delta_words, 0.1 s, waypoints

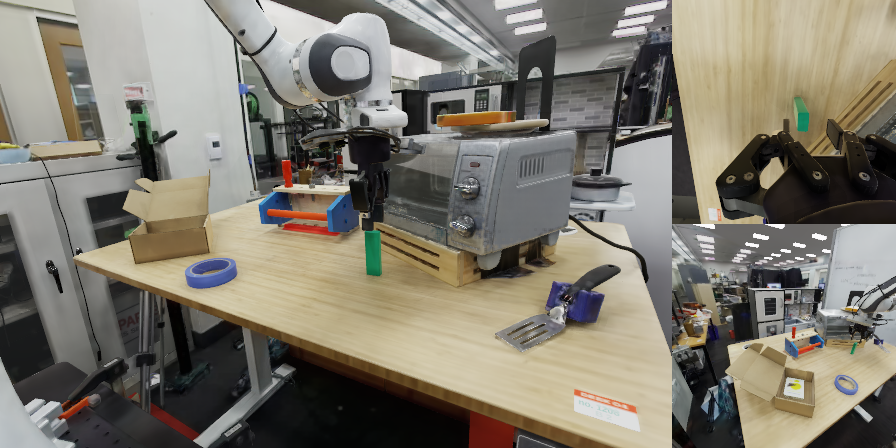R 57 191 647, 0 100 0, 46 0 89, 48. Camera 299, -2 28 96, 100 7 0

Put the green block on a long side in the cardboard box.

R left 1 down 14 near 3 tipaway 0 close 1
